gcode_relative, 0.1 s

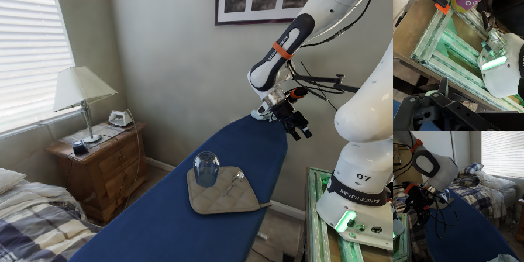R 136 -185 81, -69 24 -68, -30 76 57, 87. Camera 206 586 435, 42 -80 -43, -89 -45 -2

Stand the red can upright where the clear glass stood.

G91 G1 X-10.4 Y-5.8 Z-0.3 A-2.1 B1.1 C-1.6 S87.8
